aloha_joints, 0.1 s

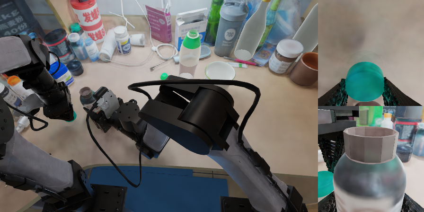R joints 61 139 59 79 0 1, 269 268 66, 48 88 -2, 88 -48 0, 56. L joints 25 90 56 -56 0 -93, 232 341 57, -1 -1 -100, 88 47 -1, 38. Camera -45 7 557, 54 8 -84, 9 -100 -4
[0.445, 1.578, 0.985, -0.981, 0.003, -1.625, 0.40, 1.073, 2.421, 1.037, 1.372, 0.000, 0.013, 0.59]

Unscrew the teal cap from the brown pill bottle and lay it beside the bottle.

[0.465, 1.600, 0.912, -0.868, -0.002, -1.630, 0.00, 1.075, 2.480, 1.052, 1.401, 0.003, 0.014, 0.16]
